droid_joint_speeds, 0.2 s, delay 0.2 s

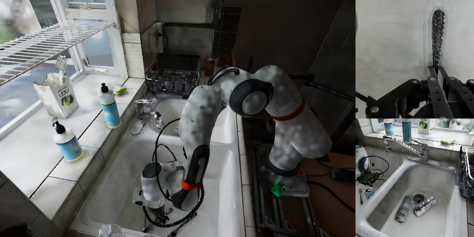R joints 16 41 11 -120 -12 162 -22, 485 285 -232, -2 6 -100, -84 55 5, 8. Camera 308 615 666, 19 -74 -64, -97 -25 0

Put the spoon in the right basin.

[0.37, -0.61, -0.18, 0.03, 0.05, -0.84, 1.23, 1.00]
